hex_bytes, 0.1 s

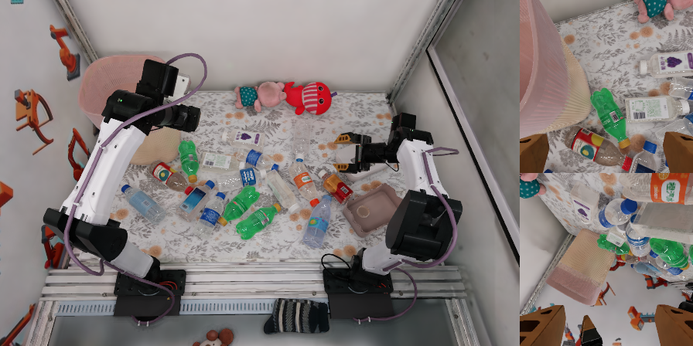R 242 747 493, -79 53 32, -5 45 -89, 58. L -208 627 535, 2 77 64, 97 14 -20, 75. Camera 958, 2 87 49, 100 -2 0

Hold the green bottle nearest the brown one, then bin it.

7F77FD8098057E28485C074691183C77F7BF8812E3
